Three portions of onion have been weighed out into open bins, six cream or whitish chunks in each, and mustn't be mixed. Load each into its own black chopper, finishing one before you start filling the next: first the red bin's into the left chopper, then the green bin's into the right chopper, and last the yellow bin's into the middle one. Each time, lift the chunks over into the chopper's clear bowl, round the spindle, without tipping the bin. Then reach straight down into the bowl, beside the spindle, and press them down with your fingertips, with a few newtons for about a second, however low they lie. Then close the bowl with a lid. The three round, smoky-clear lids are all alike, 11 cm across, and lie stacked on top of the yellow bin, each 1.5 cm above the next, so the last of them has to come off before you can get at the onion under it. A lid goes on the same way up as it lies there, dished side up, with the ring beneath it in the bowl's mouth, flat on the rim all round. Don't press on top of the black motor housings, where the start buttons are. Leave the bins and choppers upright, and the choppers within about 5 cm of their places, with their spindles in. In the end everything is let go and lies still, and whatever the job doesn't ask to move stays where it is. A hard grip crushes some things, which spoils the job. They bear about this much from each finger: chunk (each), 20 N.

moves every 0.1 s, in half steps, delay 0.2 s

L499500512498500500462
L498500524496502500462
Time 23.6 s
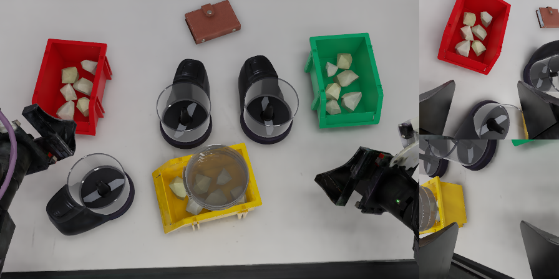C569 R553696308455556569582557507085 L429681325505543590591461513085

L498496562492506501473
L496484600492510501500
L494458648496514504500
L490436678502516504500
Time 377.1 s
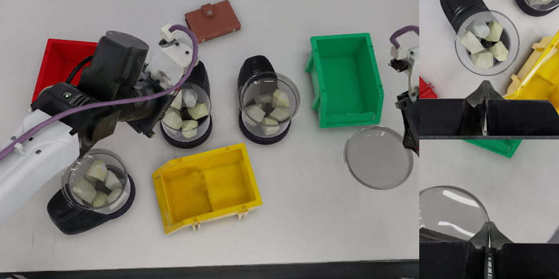C569 R579682320482591538591500542003 L478685334544577546573499431000

hold
hold
hold
hold
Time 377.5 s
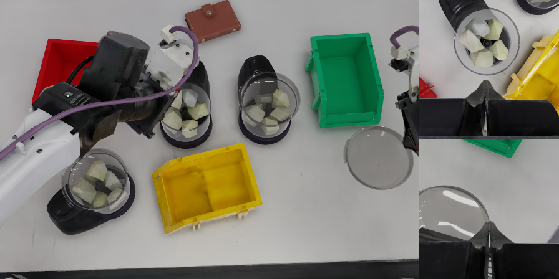C569 R579682320482591538591500542003 L478686333544578545573499431000

hold
L504500504498502504500
L508500507495508510500
L515504515485518521500
L521510519476526533500
L523516518467534542500
L520524507463540548500
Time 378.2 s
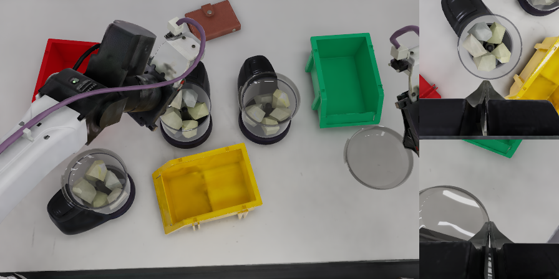C569 R579682320482591538591500542003 L479684337541581542571501429000

L513526491461540550500
L507524478461540548500
L498518468465532542500
L492514463468526534500
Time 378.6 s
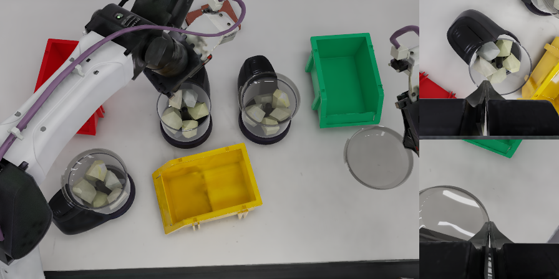C569 R579682320482591538591500542003 L485686347531592526559503419000

L487512459472520528500
L488508461479516521500
L492508461483512515500
L494506464487508511500
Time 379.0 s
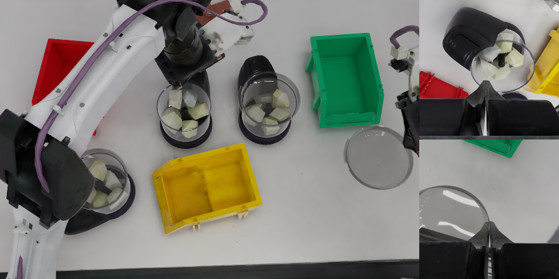C569 R579682320482591538591500542003 L486687348520597514550502413000

L500504470490506507500
L504506474492506505500
L505506478494504504500
L505506480494504504500
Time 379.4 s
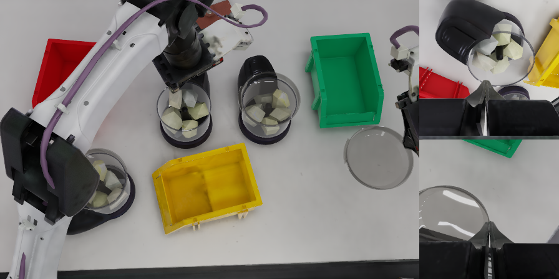C569 R579682320482591538591500542003 L484687346516598510548501412000

L503506486
L499506492
L498504498
hold
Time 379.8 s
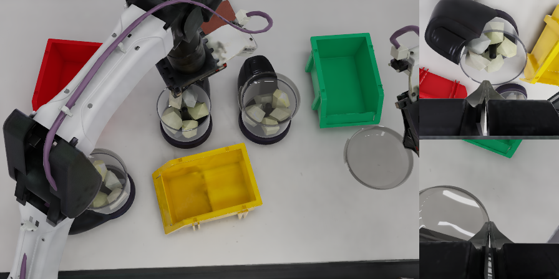C569 R579682320482591538591500542003 L485687343515599507546499411000

hold
hold
hold
hold
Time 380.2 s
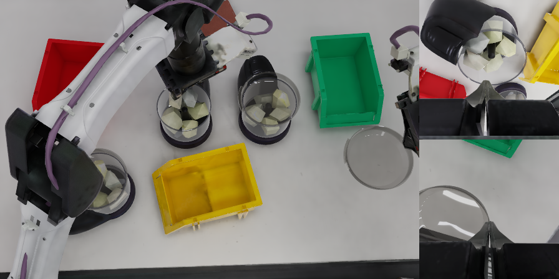C569 R579682320482591538591500542003 L485688343514599506546499411000

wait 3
L500502506506508502500
L497506512510516505500
L495516520517532509500
L494524526521542511500
L495534522519542513500
L501522522519536511500
L505510518516526505500
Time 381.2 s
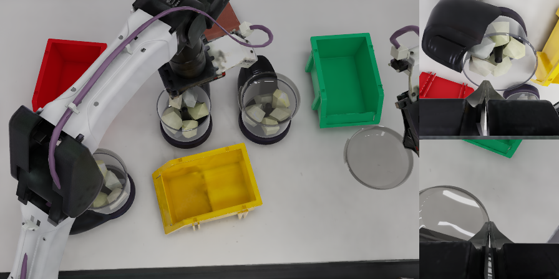C569 R579682320482591538591500542003 L484693345510599507534503406000

L503508512510516503500
L502512506504508502500
L498518500500504504500
L496524496
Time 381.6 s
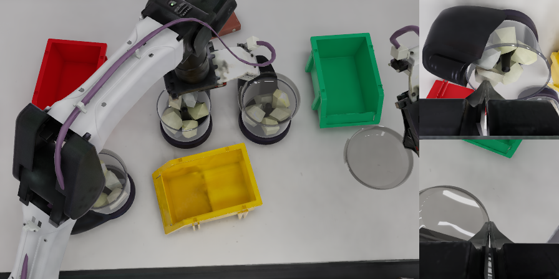C569 R579682320482591538591500542003 L484696347508599511523509403000

L496528496498502506500
L498528496496502506500
L498526494496502504500
L498524494
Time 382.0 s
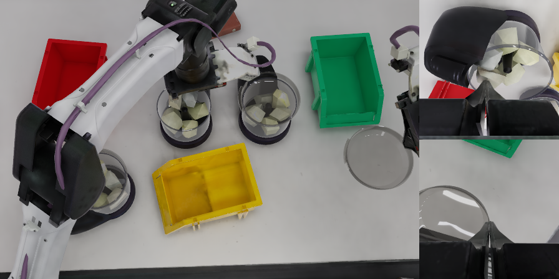C569 R579682320482591538591500542003 L484696348508599511522509403000

L498524494
L498524494
L498524494
L498524494
L499522492
L501522492
L501522488494502502500
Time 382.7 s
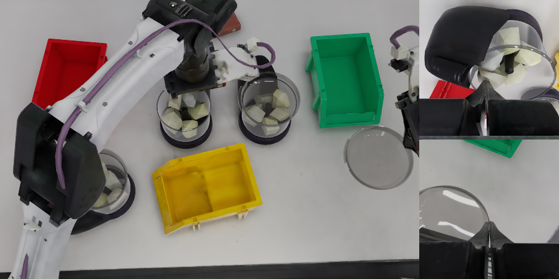C569 R579682320482591538591500542003 L484697348507599512521510403000

L499520486492502501500
L499520482492500501500
L499516480490500501500
L499514480490500501500
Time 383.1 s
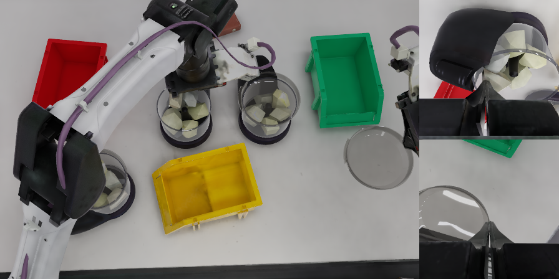C569 R579682320482591538591500542003 L484698350507599514520512403000

L499512478488500501500
L499512478488500501500
L499512478488500501500
L501510480490500499500
L501510482490500499500
L501510482492500499500
L501510482492500499500
L501510482492500499500
L501510482492500499500
L501510482492500499500
L501510482492500499500
L501510482492500499500
L501510482492500499500
L499508482492500501500
L499508482492500501500
L499512486490498501500
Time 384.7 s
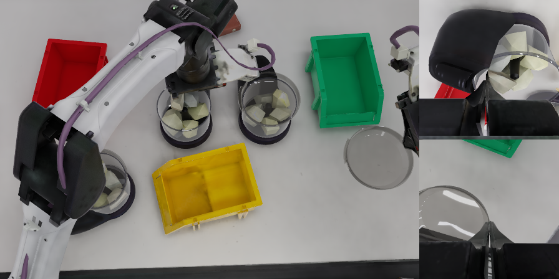C569 R579682320482591538591500542003 L484698350507599514520513403000

L497516490490498501500
L496520494490498501500
L498524496490498501500
L498524496490496501500
L498524494490498501500
L498522494490498501500
L498522494490498501500
L498522494490498501500
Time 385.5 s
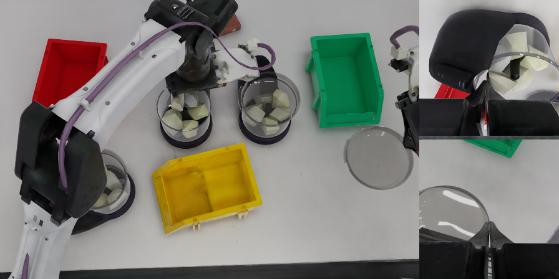C569 R579682320482591538591500542003 L484698350507599514520512403000

L498522494490498499500
L498522494492498499500
L498522494492498499500
L498522494492498499500
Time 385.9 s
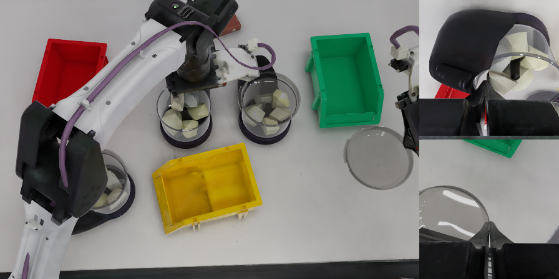C569 R579682320482591538591500542003 L484699350506599514520512403000

L498522494492498499500
L498522494492498499500
L498522494492498499500
L496522494490498499500
L498522494492498499500
L498522494492498499500
L498522494492498499500
L498522494492498499500
L498522494492498499500
L498522494492498499500
L498508494494498498500
L496494494496498496500
L497468492503498492500
L497442492507498488500
L497432492509498489500
L496424494511498487500
L496428496511498489500
L498430502513496489500
L497432508515496491500
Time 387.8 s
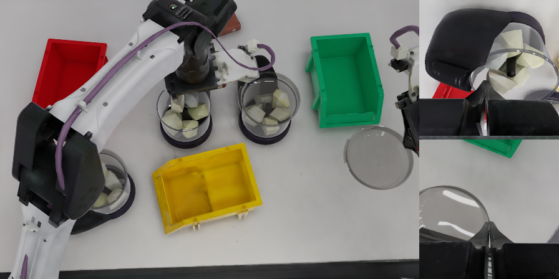C569 R579682320482591538591500542003 L484698348508599512520510403000

L495434514518496493500
L497434518518496493500
L497434520521496491500
L499434522521496491500
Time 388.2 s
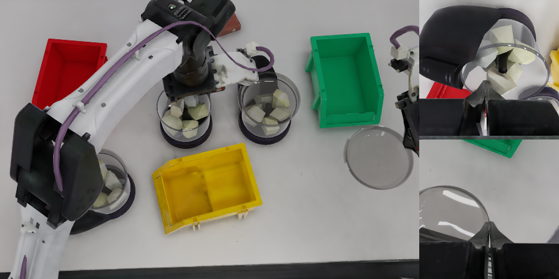C569 R579682320482591538591500542003 L484697346508599509520507402000

L498440524520498493500
L501456522516498495500
L501478520512498499500
L501496518508500501500
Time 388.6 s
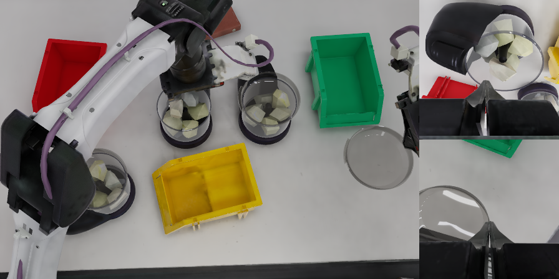C569 R579682320482591538591500542003 L483691346511598513521511403000

L501502514
L503502512
L503504510
L504504506
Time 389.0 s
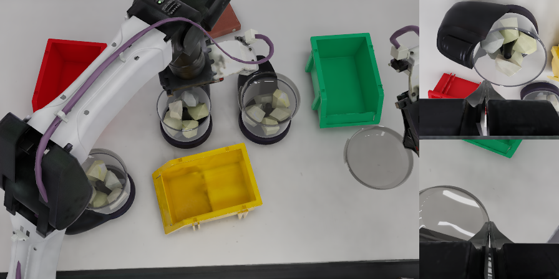C569 R579682320482591538591500542003 L483689347511598517522514403000

L504504504
L502506502
L500506500
L500508500
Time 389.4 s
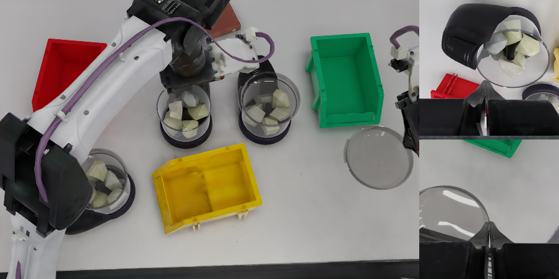C569 R579682320482591538591500542003 L484688348512598519522516404000

L500508498
L500508498
L500508498
L500508498
L500508498
L496490494501500492500
L491474489503500484500
L483466479502502472500
L474456470502504462500
L470446468503504452500
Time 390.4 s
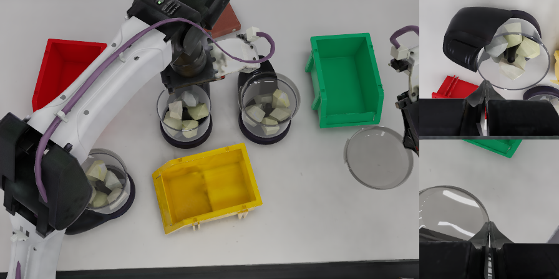C569 R579682320482591538591500542003 L484689348514597518521515403000

L476448470504504444500
L484468469498508442500
L490490467492510443500
L496500470491510449500
